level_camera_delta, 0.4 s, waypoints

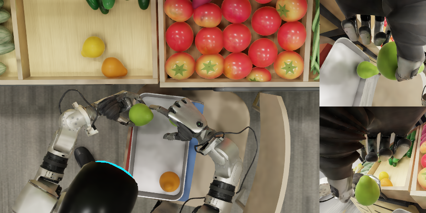R -99 1053 -104, -76 62 -18, 41 25 -88, 68, tips -16 -67 142, -15 -155 136, 5 -90 99, 16 -92 90, 31 -98 80. L -174 1115 -93, 84 15 -53, 39 52 76, 54, tips -21 73 139, -19 142 134, -3 95 93, 11 99 86, 25 101 78. Camera 1457, -10 99 -6, 100 10 0

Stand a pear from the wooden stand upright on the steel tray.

R500500500501498499498t500500500i500500500m500500500 L509495497498501494494t500499500i500501500m500500500
